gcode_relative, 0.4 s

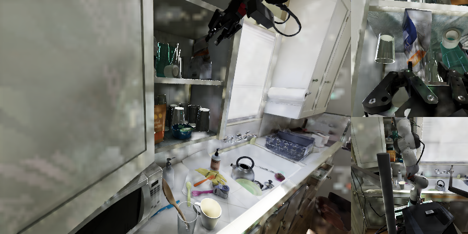R 589 -29 1001, 77 -17 -61, 23 97 2, 53. Camera 298 494 827, 65 -71 -27, -73 -69 4

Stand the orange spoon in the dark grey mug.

G91 G1 X-48.6 Y17.5 Z-78.1 A-2.8 B3.5 C2.8 S53.5
